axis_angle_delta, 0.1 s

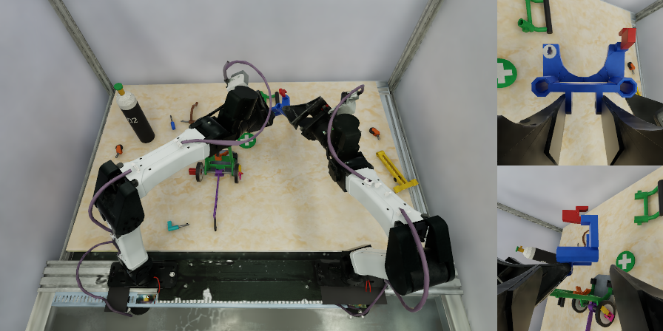R 395 -147 265, 91 41 -10, 16 -55 -82, 75. L 409 -65 243, 81 -39 -44, -11 -84 54, 38. Camera -158 -46 946, 49 4 -87, 1 -100 -4

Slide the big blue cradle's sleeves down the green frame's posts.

right gripper: 7.6
left position: -0.5 1.5 1.5; rotation: 0.95 0.30 0.04 3.2; gripper: 2.5
